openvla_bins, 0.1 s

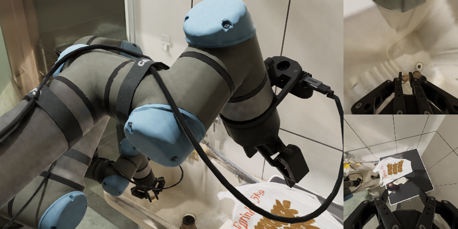R 169 89 624, 40 62 67, 55 42 -72, 87. L -72 323 1452, 22 69 69, 94 -34 5, 23. Camera 1163, 0 -86 -51

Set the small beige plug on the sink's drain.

128 128 128 128 128 128 255 140 136 140 128 127 135 23
